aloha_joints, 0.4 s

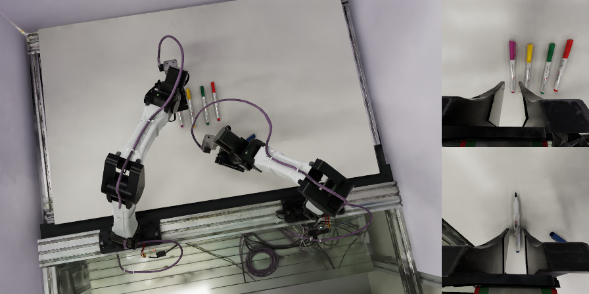R joints 47 95 50 -28 -6 -17, 199 -80 16, 13 30 -95, 90 -43 0, 25. L joints -29 120 95 -43 -10 -28, 411 89 69, 42 -4 -91, 1 -100 5, 31. Camera 15 5 1390, 17 -3 -99, -16 -99 0
[-0.509, 2.094, 1.662, -0.746, -0.182, -0.494, 0.36, 0.825, 1.655, 0.876, -0.483, -0.103, -0.292, 0.30]

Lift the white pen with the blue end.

[-0.509, 2.098, 1.661, -0.743, -0.180, -0.494, 0.37, 0.829, 1.689, 0.852, -0.420, -0.099, -0.285, 0.00]
